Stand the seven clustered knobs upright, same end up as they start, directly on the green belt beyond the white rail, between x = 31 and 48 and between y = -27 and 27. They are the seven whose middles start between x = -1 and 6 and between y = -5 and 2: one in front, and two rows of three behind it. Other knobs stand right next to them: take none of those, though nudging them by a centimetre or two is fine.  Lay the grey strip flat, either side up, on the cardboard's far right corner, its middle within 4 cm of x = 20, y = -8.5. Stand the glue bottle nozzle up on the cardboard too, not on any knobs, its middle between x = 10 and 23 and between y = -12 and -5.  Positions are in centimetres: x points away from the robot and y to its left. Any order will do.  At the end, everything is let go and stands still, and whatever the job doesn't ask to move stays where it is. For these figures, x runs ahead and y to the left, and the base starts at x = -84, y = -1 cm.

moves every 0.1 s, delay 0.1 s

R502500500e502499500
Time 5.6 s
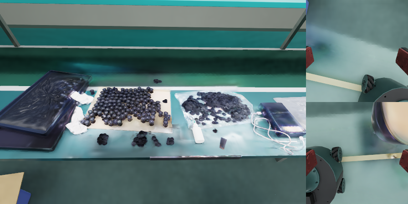C545 R601663213498597523600504494086e611570127 L391674227499588547595487527086e402579126 E500546

R508499501e510498501 L498498502
R516497502500499498500e519495503 L498498502
R524495503500499497500e528493505 L498499501
R531493505500499496500e536489508
R536490508500499496500e543486512
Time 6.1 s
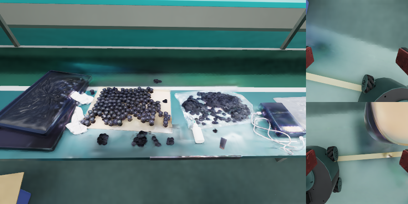C545 R609662213501598522600501494086e620567129 L391674227499588547595487527086e402579126 E500546

R539486513501499496500e548483516
R541483518501499495500e551479521
R539479524501498496500e553477528
R536475531502497496500e553473534
R531473536503496496500e551470540
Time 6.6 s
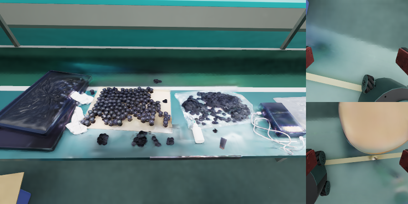C545 R629654220508597522600494493086e643559138 L391674227499588547595487527086e402579126 E500546

R524471541503496497500e548468547
R516468546503495498500e544467553
R506467549503494498500e539466558
R495469548503495499500e532466562
R485470548503493501500e524466564
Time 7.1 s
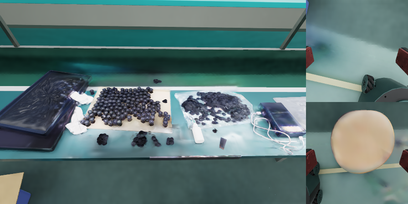C545 R641636245511595528599489498086e669540167 L391674227499588547595487527086e402579126 E500546

R477471545502492501500e517467565
R470474539502493502500e510470565
R463477534501493503500e503472562
R459480527500493503500e498476561
R458482522500492503500e494479556
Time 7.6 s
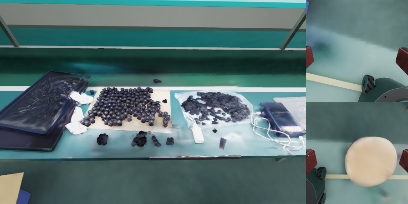C545 R626621267504595532599493508086e675524201 L391674227499588547595487527086e402578126 E500546

R459486516499493503500e490481551
R462488512499494503500e488484545
R466491507498494502500e488488538
R472494503498495502500e489491531
R479497501499496502500e491493521
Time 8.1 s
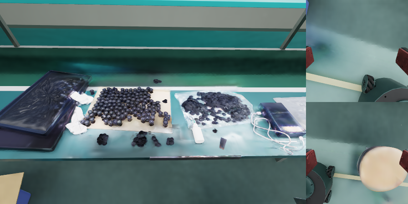C545 R608614273497595530598498517086e671516223 L391674227499588547595487527086e402579126 E500546

R488498501e494496513
R495500500e498499507
R498501500
hold
hold
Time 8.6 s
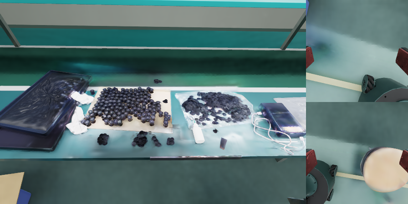C545 R602613273494595529598500520086e669514229 L391674227499588547595487527086e402579126 E500546

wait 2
B505501505
B510501509
B515502513
B518502515
B519502516
B519503516
B519503516
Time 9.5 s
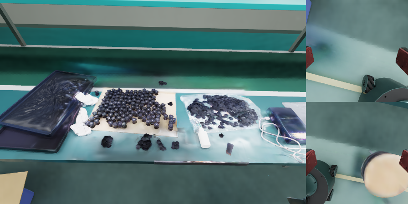C546 R605616273494595529598500521086e672516228 L395676225498588547595487527086e406581124 E500546

B519503516
B519503516
B518502516
B518502516
B518502516
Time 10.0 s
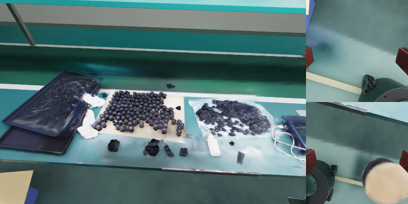C546 R607614271494595530598500519086e673514225 L395675227499588547596487526086e405579126 E500546

B519503515
B519503516
B519503516
B519503516
B519503516
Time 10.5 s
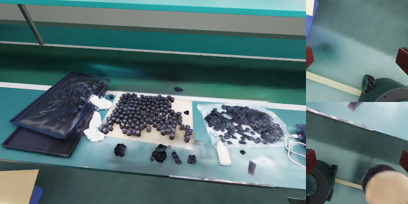C545 R609615277493595529598500522086e676515233 L399675227498588547595487529086e411580126 E500546

B519503516
B519502516
B519502516
B519502516
B519503516
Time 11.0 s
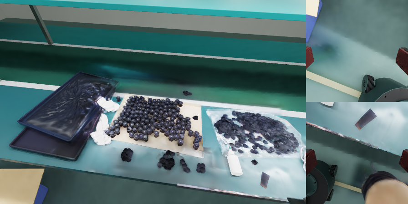C546 R605614276494595529598500521086e672514231 L395674226498588547595487528086e407579126 E500546

B519503516
B519503516
B519502516
B519502515
B519502516
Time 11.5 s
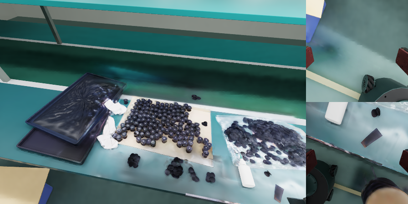C546 R604612276494595529598500521086e671512232 L393673228498588547595487528086e405577128 E500546

B519503516
B519503516
B519503516
B519502516
B519502516
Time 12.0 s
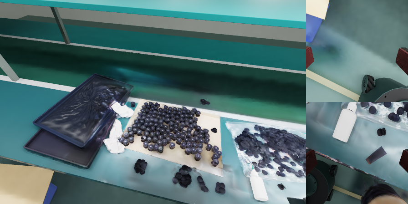C546 R603616278494595529598500521086e670516233 L392676230498588547595487528086e404581129 E500546

B519502516
B519502516
B519503516
B519503516
B519503515
